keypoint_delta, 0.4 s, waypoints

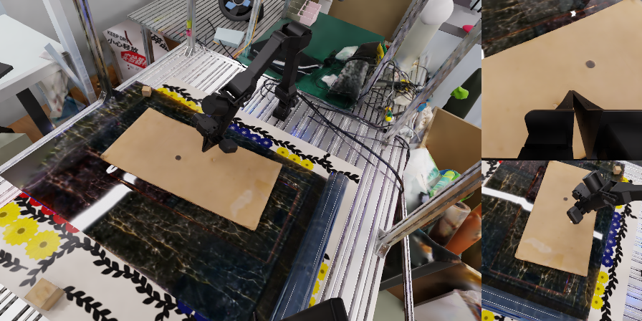R -28 741 595, -41 84 -35, -66 -1 75, 0. Camera 797, 11 79 60, 99 -13 0

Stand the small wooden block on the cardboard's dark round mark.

R503485503533501462467501537
